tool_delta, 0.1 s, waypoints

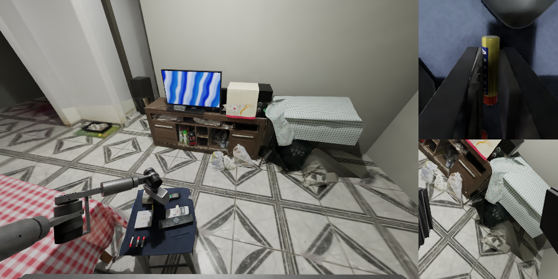R 516 59 269, -1 47 88, 77 -57 30, 72. L -303 816 480, -5 100 7, 87 7 -49, 9. Base. Camera 822, 0 58 81, 100 1 0

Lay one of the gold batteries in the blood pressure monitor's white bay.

R500500500 L499500490500500501495 B500500500
